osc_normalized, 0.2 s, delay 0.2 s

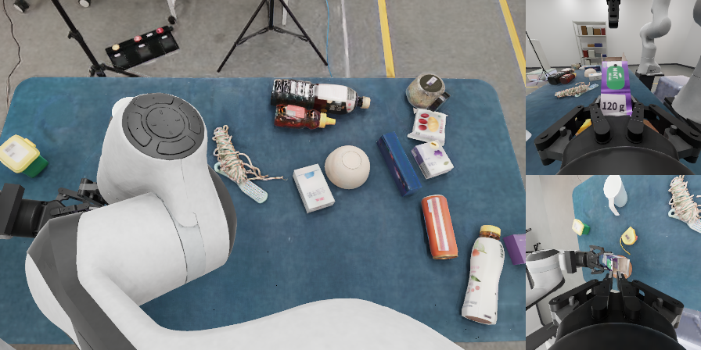R 310 238 291, 2 45 -89, -1 -89 -45, 10. L 309 343 135, -1 -97 -24, -100 0 0, 52. Camera 160 0 844, 36 1 -93, 5 -100 1

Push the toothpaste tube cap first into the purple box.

[0.000, 0.000, 0.009, -0.013, 0.000, 0.000, 0.77, 0.000, 0.000, 0.000, 0.000, 0.000, 0.000, 0.71]
